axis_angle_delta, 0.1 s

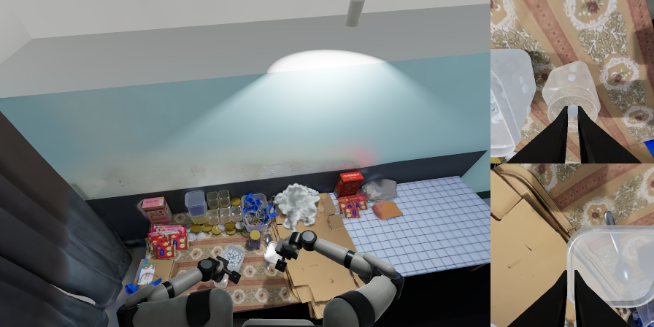R 386 -95 136, -2 0 -100, 44 90 -1, 7. L 317 223 86, 0 1 -100, -90 44 0, 11. Camera -80 65 1283, 68 3 -73, 1 -100 -3

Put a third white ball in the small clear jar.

right position: 0.0 0.0 0.0; gripper: 0.0
left position: 0.0 -0.1 -1.0; rotation: -0.78 0.35 -0.51 0.1; gripper: 2.4
